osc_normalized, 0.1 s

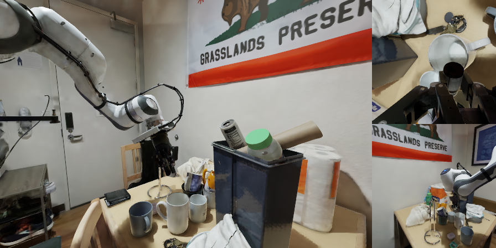R 568 33 216, 3 -50 -87, -40 79 -47, 25. Camera 248 -463 481, 63 77 -12, 78 -63 0

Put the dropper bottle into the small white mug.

[0.097, -0.065, -0.064, 0.071, 0.109, 0.129, 0.99]
